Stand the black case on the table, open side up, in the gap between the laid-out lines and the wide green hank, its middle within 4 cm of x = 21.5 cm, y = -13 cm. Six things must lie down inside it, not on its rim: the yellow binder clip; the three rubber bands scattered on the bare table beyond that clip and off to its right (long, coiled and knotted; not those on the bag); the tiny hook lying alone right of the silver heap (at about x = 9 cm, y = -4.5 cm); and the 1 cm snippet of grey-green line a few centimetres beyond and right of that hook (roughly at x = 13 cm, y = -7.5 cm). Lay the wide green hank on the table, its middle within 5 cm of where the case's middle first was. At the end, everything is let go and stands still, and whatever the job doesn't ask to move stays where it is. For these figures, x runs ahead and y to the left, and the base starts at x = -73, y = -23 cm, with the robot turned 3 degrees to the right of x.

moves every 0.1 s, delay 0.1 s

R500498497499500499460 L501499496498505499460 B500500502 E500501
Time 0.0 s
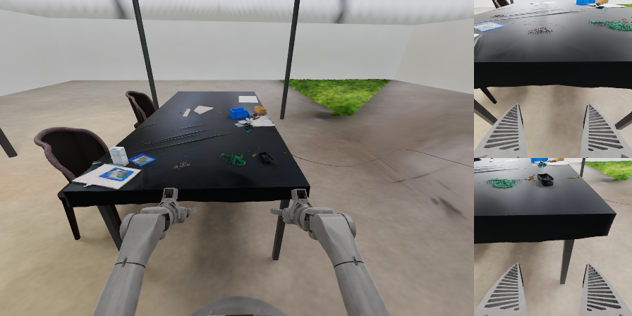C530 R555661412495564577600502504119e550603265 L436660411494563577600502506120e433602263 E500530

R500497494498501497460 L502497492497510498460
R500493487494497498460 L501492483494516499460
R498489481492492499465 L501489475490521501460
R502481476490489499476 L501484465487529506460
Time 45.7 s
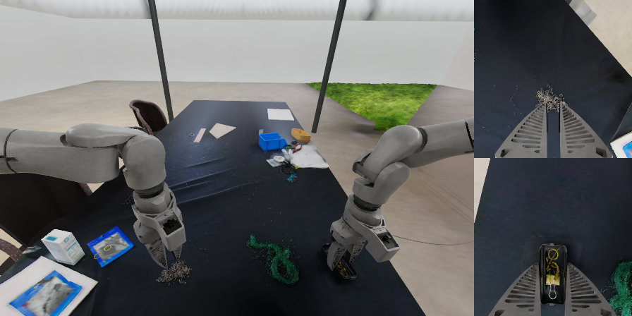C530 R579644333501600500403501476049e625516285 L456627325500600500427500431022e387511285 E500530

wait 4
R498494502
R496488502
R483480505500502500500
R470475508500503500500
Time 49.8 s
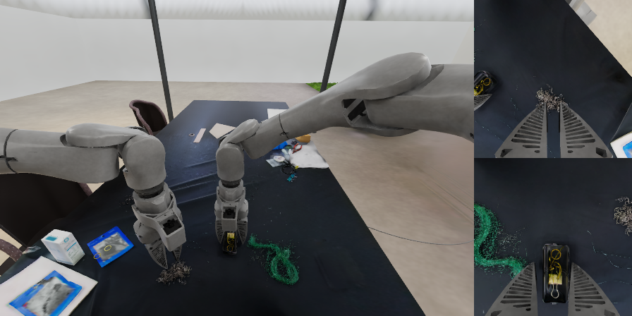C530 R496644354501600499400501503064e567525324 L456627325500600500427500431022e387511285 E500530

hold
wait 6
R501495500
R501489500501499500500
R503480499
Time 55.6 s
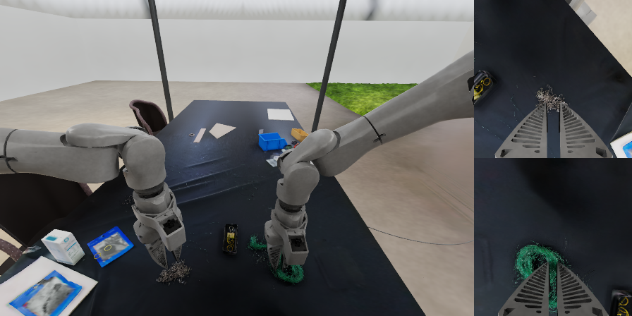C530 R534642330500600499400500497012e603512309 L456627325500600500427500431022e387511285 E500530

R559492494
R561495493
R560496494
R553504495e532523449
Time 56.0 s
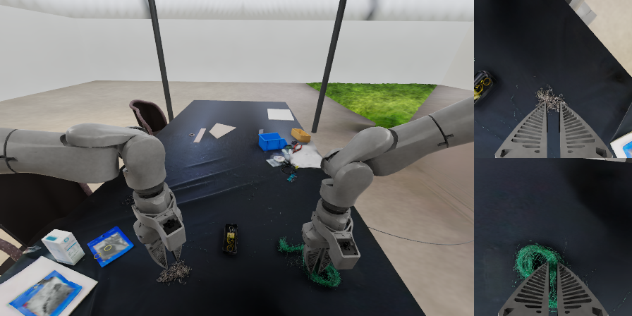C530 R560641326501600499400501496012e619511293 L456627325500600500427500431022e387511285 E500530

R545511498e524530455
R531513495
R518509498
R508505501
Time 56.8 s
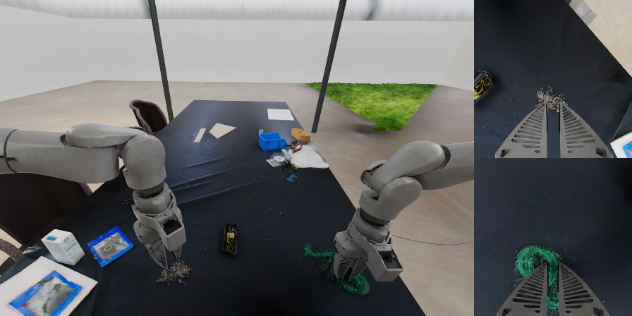C530 R578646324500600500400500497022e629520276 L456627325500600500427500431022e387511285 E500530

hold
hold
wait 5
R499494501 L507506504
R499488502 L514511508500501501500
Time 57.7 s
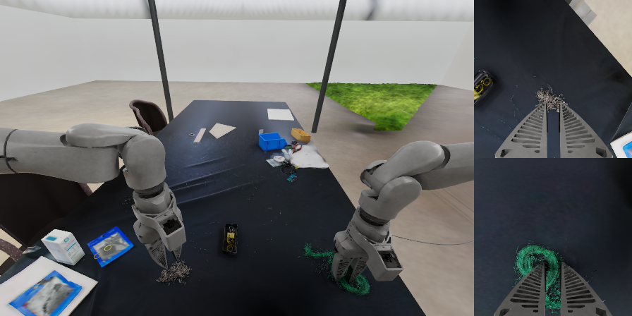C530 R578646324500600500400500497028e629521275 L456627325500600500427500431022e388511287 E500530

R502474502 L530523516499502501500
R506464501 L544533523e549500552
R506464502 L545535522500502500488e553501548
R505467503 L539529523501503501488
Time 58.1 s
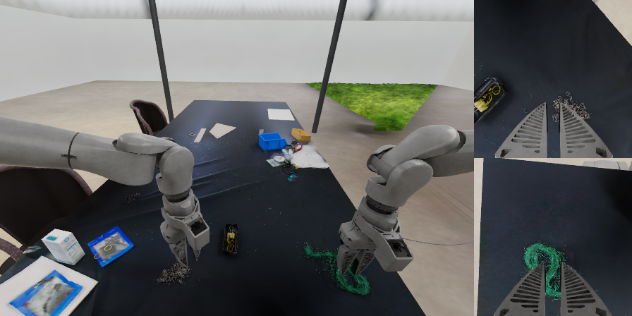C530 R579636324500600499400500497028e630520272 L469638333500600499426500433018e400513301 E500530

R503479502501500500518 L525522513
R501490502501500500518 L515515505
R501498499500499500508 L507508502e513494506
L503505501e510490504
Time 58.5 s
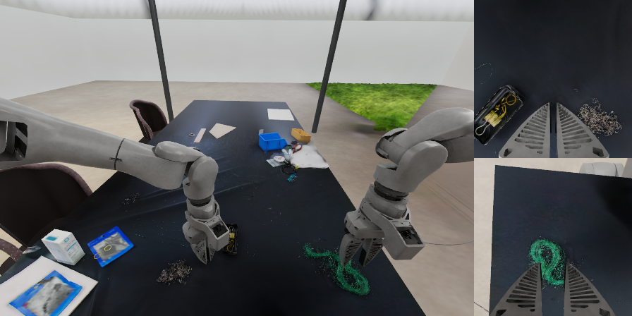C530 R580628325500600500400500497044e631519269 L477646337499600499425499434009e411515310 E500530

L501499505
L500499503
hold
hold
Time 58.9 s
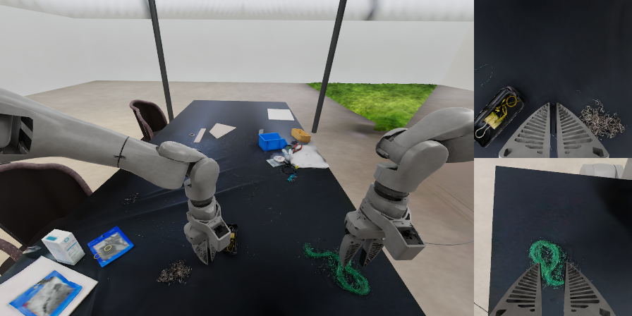C530 R580628324500600500400500496044e631519269 L478646338499600500425499434009e414513311 E500530

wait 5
L500501499
L500502499
L500502500
L500502500e505492501
L500503499e506491502
hold
hold
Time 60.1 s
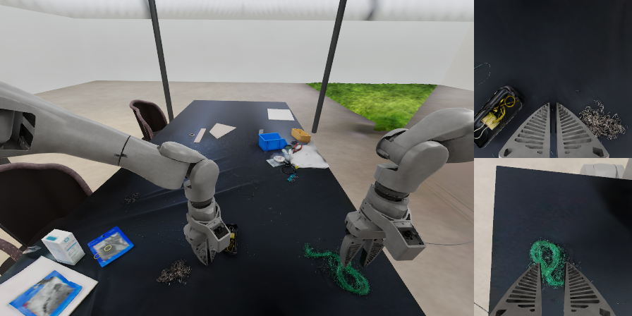C530 R580628324500600500400500496044e631519269 L478647338499600500425499434009e415511312 E500530

L501501500500501499492
L501501500500501499492
L499501501e503496501
Le504496501
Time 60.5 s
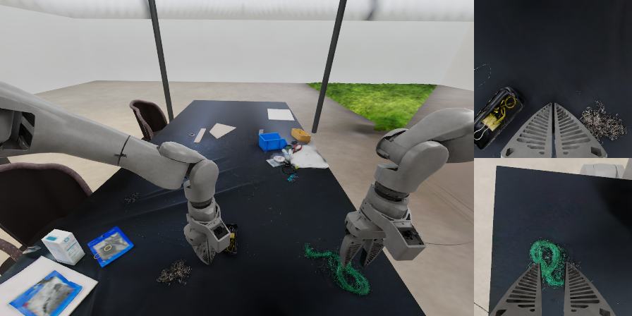C530 R580628324500600500400500496044e631519269 L478647338500600500425500434001e415511312 E500530

hold
hold
hold
L500494501
L500486501
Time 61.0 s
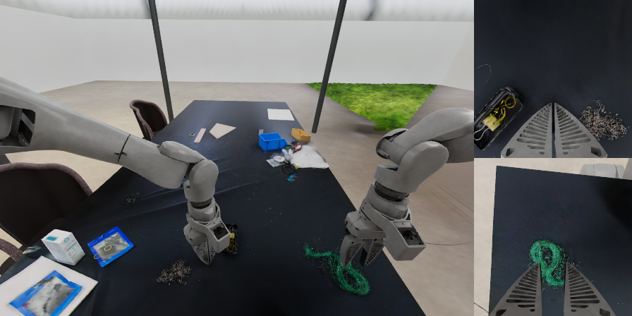C530 R580628324500600500400500496044e631519269 L478647338500600500424500435001e416509312 E500530

L501474501
L503467502
L515476514501506500500
L527487524500512500500e529489510
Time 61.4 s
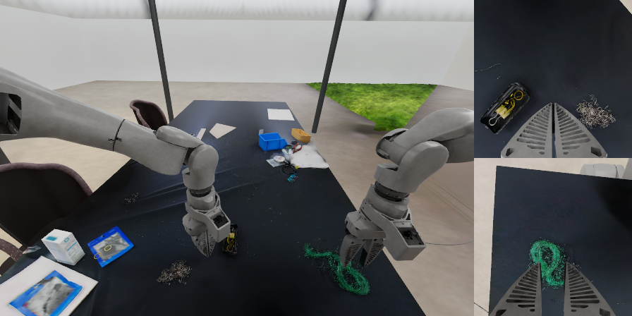C530 R580628324500600500400500496044e631519269 L479637340500600500424499435001e416504311 E500530

L535497533500515500500e543496515
L539500538500517500500
L531506526500513500500
L520511514500508500500
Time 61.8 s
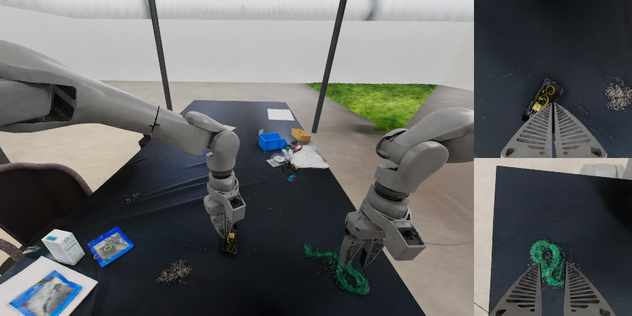C530 R580628324500600500400500496044e631519269 L492636354500600500413500451001e430503316 E500530

L509510505499504500500e519501504
L504507500e513496501
L502502501
L502501500
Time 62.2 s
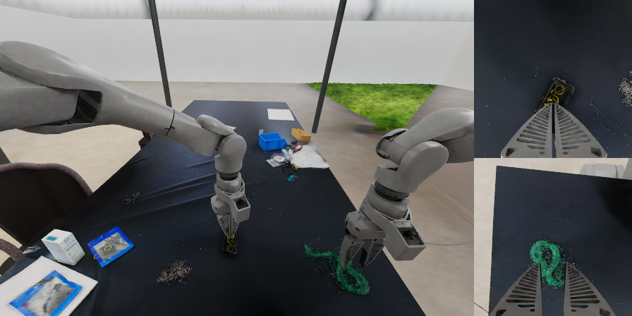C530 R580628324500600500400500496044e631519269 L495639356500600500411499455001e437505318 E500530

L501502499500500500514
L501502499500500500513
L500501499500500500509e505495499
Le504495499
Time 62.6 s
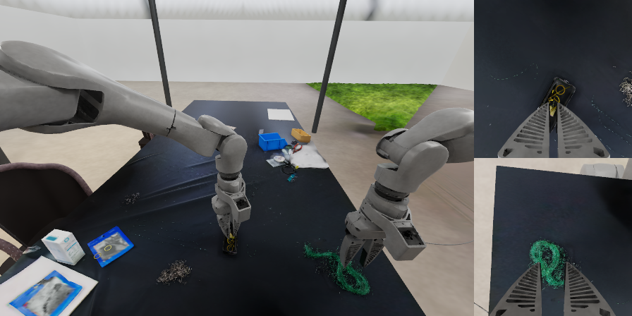C530 R580628324500600500400500496044e631519269 L495640356499600500410499455012e437504318 E500530

L502498501
hold
hold
hold
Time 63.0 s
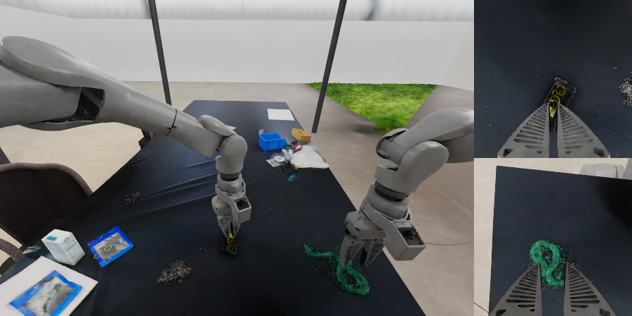C530 R580628324500600500400500496044e631519269 L495640356500600500410500455012e438503317 E500530

hold
L498494499
L497489497500501500500
L490487485500504500500
L483487474500506500500
L473491462500509500500
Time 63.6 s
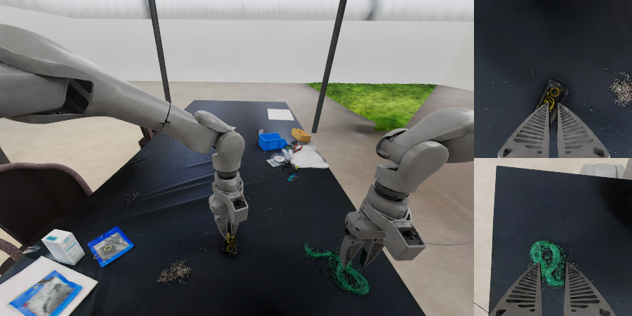C530 R580628324500600500400500496044e631519269 L492636352499600500409499459012e434500316 E500530

L466495454500511500500
L467497453500511499500
L470497456500511499500
L478497466500509499500
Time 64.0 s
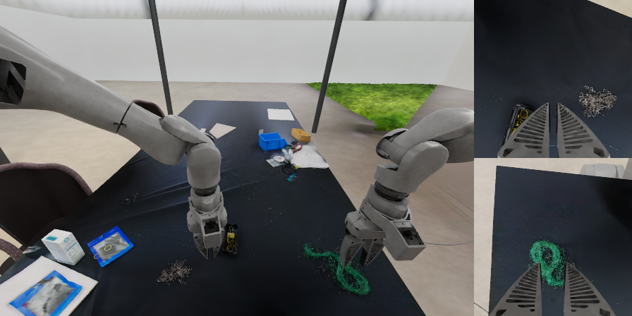C530 R580628324500600500400500496044e631519269 L479635333498600500403498474012e422493309 E500530

L486497475500506499500
L494506487500503499500
L499514495
L500522498
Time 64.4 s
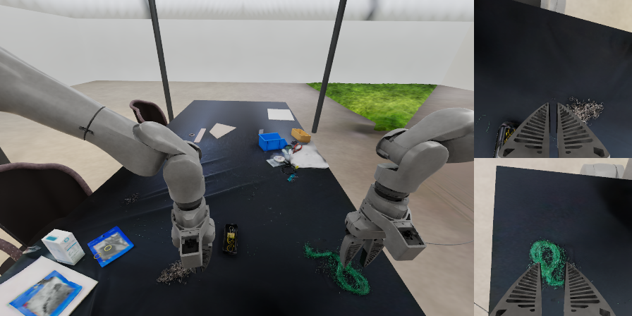C530 R580628324500600500400500496044e631519269 L474636325499600500402499482012e415492306 E500530

L500526500
L500521500
L500514500
L500508501
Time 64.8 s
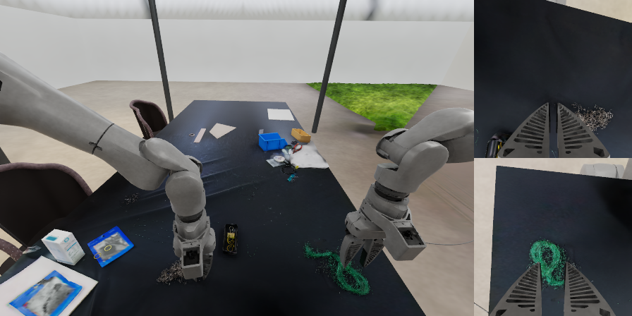C530 R580628324500600500400500496044e631519269 L474644324500600499402499482012e417497309 E500530

L500505501
L500503501
L499502501
L500502502
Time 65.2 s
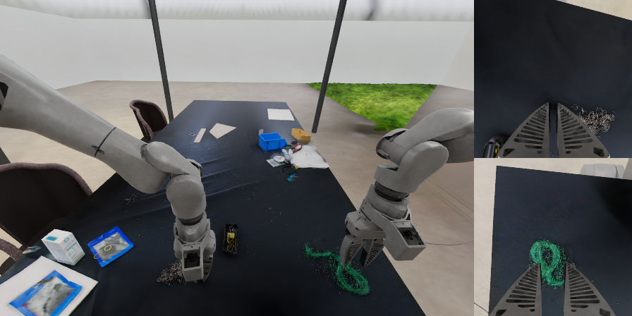C530 R580628324500600500400500496044e631519269 L474646324499600499402499482012e418498309 E500530

L500501502
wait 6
L500501500
L500503500
L500503499
L500502499
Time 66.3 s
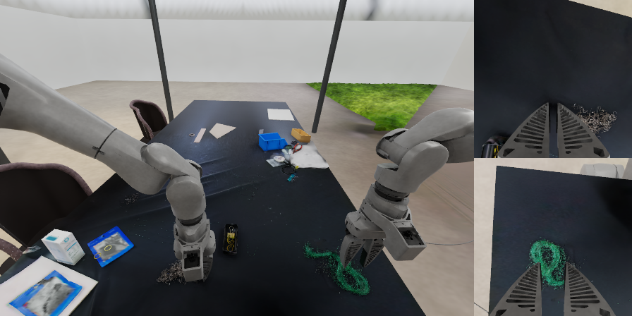C530 R580628324500600500400500496044e631519269 L474647324500600500402500481012e418499310 E500530

hold
hold
L500502499500500500495
L500502499500500500495
L498501499
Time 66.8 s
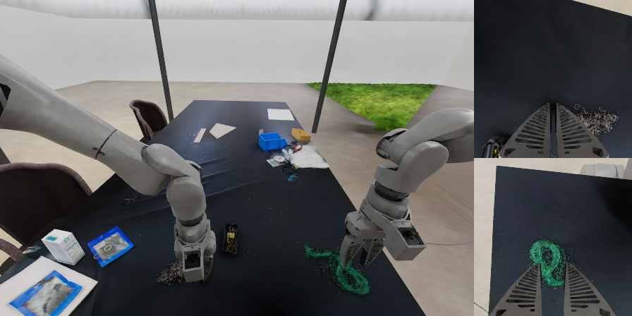C530 R580628324500600500400500496044e631519269 L474647325500600500402500481008e418499310 E500530

L498500499
L498500499
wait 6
L500494499
L500488499
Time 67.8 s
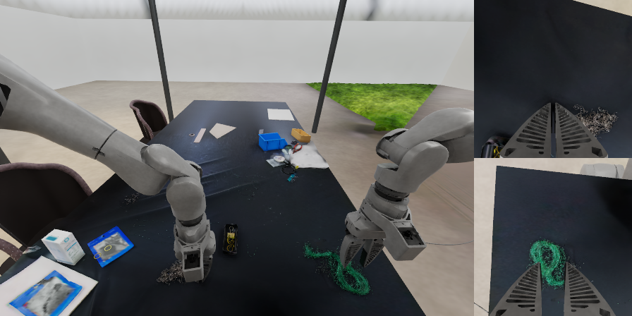C530 R580628324500600500400500496044e631519269 L474647325499600500402499481005e417498309 E500530

L502476500
L504466501
L512472512
L519482521
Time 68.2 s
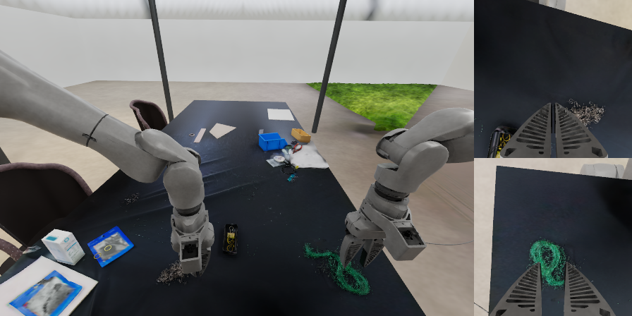C530 R580628324500600500400500496044e631519269 L474638325499600500402499481005e417494307 E500530

L528492536501499500500
L536498545
L535504542499500500500
L532507536499500499500
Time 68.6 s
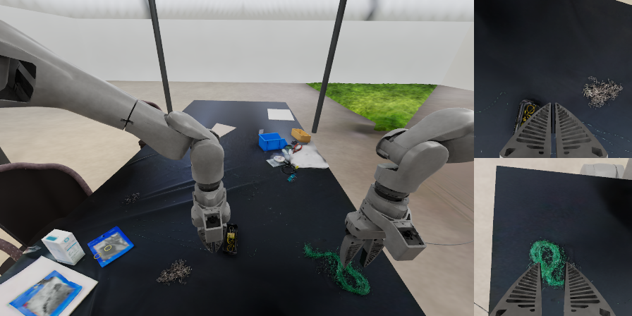C530 R580628324500600500400500496044e631519269 L484634342499600501402499479005e426494311 E500530

L523509523
L516510513
L510508504
L506505499
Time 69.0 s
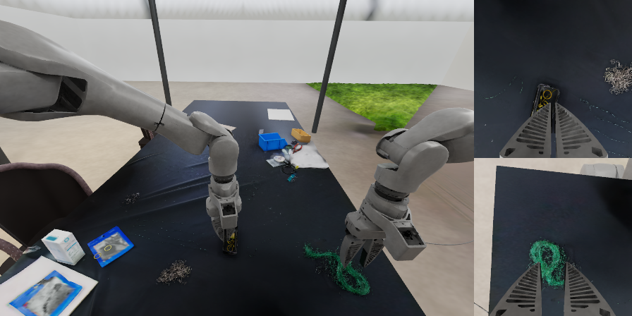C530 R580628324500600500400500496044e631519269 L491638352499600501402499478005e435500316 E500530

L504503498
L504502499
L504501499499500499508
L503501500499500500508
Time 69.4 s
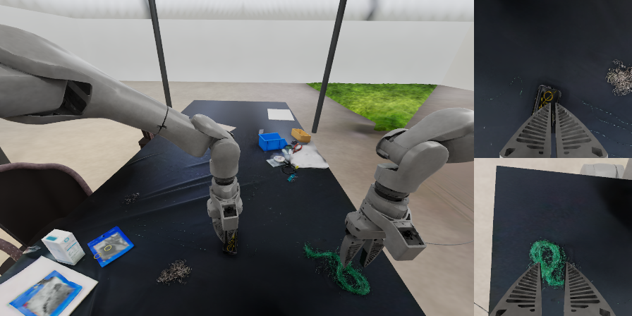C530 R580628324500600500400500496044e631519269 L492639352499600501402499478006e436501316 E500530

L504500499500500500505
L504499498
L503499498
L503499499
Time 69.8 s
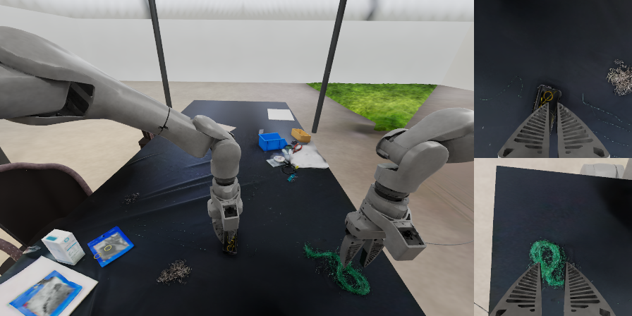C530 R580628324500600500400500496044e631519269 L492640352499600500403499478012e436501317 E500530

L503499499
L503499499
L502499499
hold
hold
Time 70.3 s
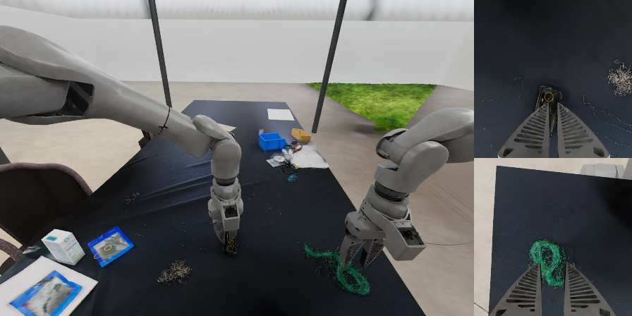C530 R580628324500600500400500496044e631519269 L492640351499600500402499478012e436501316 E500530

hold
L500494501
L499488502
L486476510
L476468516
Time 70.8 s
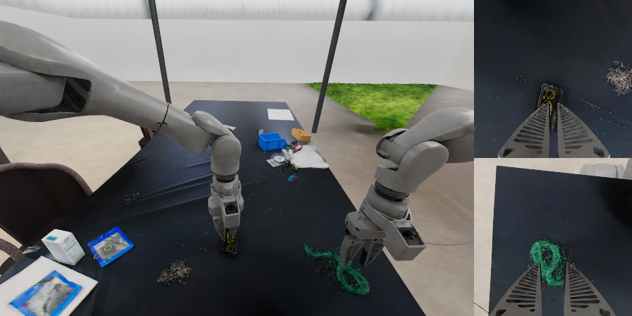C530 R580628324500600500400500496044e631519269 L492636352499600501403500478012e435499316 E500530

L471473523500500500534
L470482523500500500534
L478494515500500500516
L486503508e503498500
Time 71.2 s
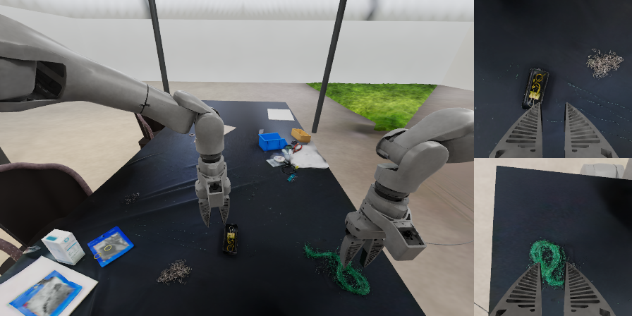C530 R580628324500600500400500496044e631519269 L482627359500600500402500478044e430495313 E500530

L493505503e506497500
L498500502
hold
L498501499
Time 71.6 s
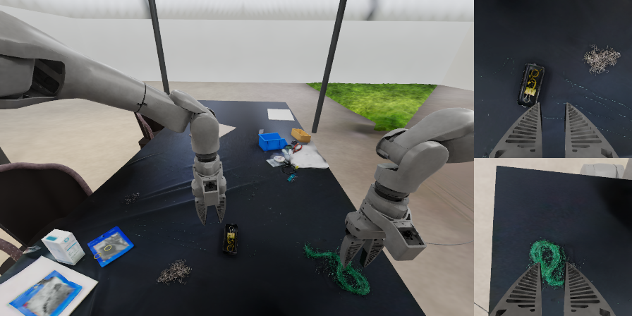C530 R580628324500600500400500496044e631519269 L480628361500600501403500478045e430495313 E500530

L498501499
hold
hold
hold
hold
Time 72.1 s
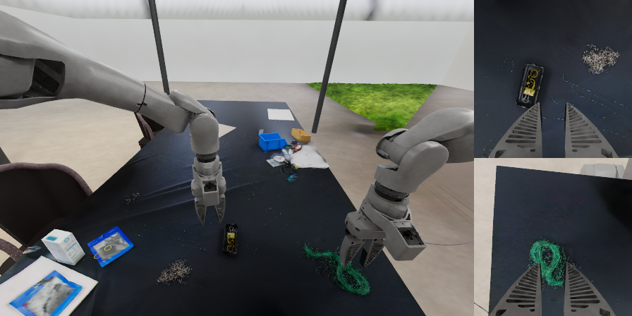C530 R580628324500600500400500496044e631519269 L479628361500600500402500478045e430495313 E500530

hold
hold
hold
hold
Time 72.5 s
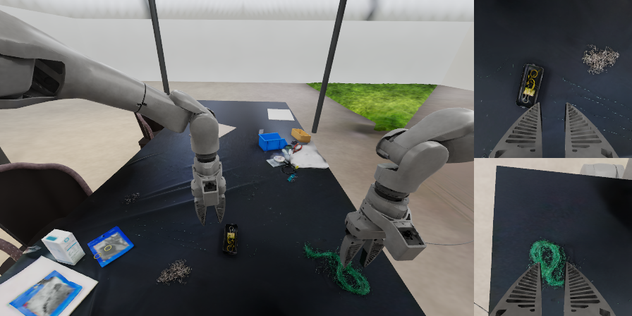C530 R580628324500600500400500496044e631519269 L479628361500600500402500478045e430495313 E500530

hold
hold
hold
hold
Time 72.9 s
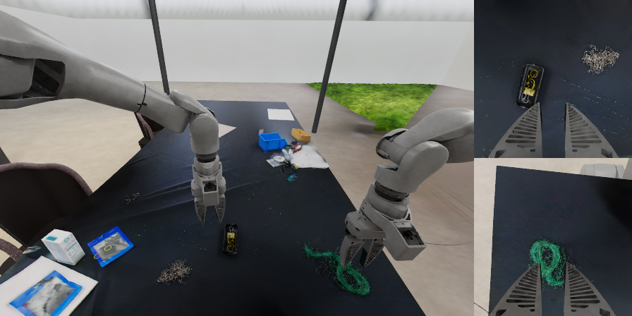C530 R580628324500600500400500496044e631519269 L479628361500600500402500478045e430495313 E500530

hold
hold
hold
hold
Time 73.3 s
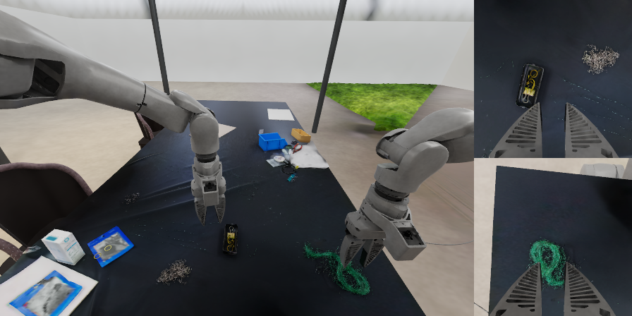C530 R580628324500600500400500496044e631519269 L479628361500600500402500478045e430495313 E500530

done
